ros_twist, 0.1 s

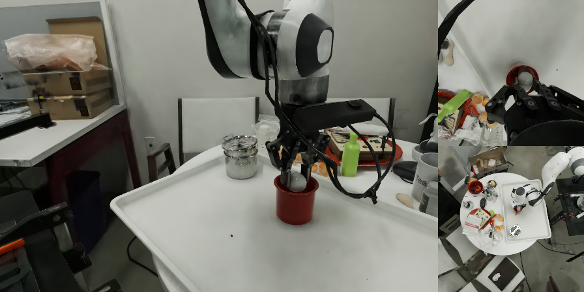R 609 -64 98, -2 1 -100, -92 38 2, 39. Camera 158 -363 403, 59 70 -39, 75 -66 -6

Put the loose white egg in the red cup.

twist: {linear: {x: -0.003, y: 0.002, z: -0.028}, angular: {x: 0.00, y: 0.00, z: 0.00}}
gripper: {position: 0.000}
